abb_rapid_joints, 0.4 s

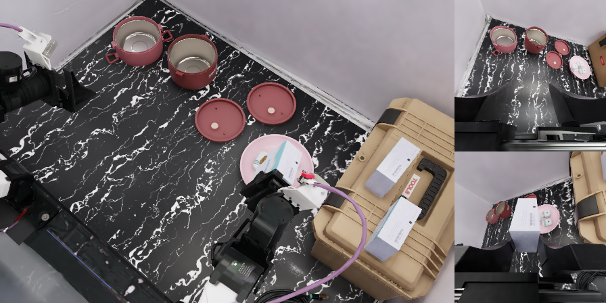R joints 6 59 56 -17 -13 27, 337 -214 279, 89 31 -34, 13 -87 -47, 46. L joints -2 40 48 -32 0 -14, 255 290 247, 92 -2 -39, 8 -97 24, 92. Camera -17 -356 1131, 37 27 -89, 63 -77 3
T_ROB_R: MoveAbsJ [5.5,59.1,56.1,-16.8,-13.3,26.7], vmax, fine, tool0;
T_ROB_R: g_MoveTo 46.0;
T_ROB_L: MoveAbsJ [-1.5,39.6,48.4,-32.2,0.0,-14.3], vmax, fine, tool0;
T_ROB_L: g_MoveTo 92.2;

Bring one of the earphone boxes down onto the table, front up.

T_ROB_R: MoveAbsJ [9.1,60.4,57.9,-19.8,-13.3,33.2], vmax, fine, tool0;
T_ROB_R: g_MoveTo 40.6;
